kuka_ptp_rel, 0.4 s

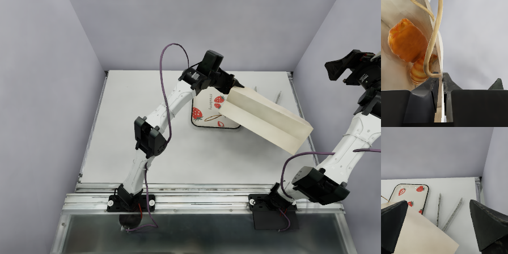R joints -41 79 107 -38 -46 1, 342 -435 481, 99 10 -13, 8 -99 -14, 87. L joints -40 129 142 -48 20 -92, 396 -150 308, 35 -76 -55, 48 -36 80, 3. Camera -168 64 963, 50 -1 -87, -1 -100 1

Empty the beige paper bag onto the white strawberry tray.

L: PTP_REL {A1 -0.12, A2 0.64, A3 1.23, A4 -0.67, A5 -0.31, A6 -0.05}
L: GRIP(0.0)
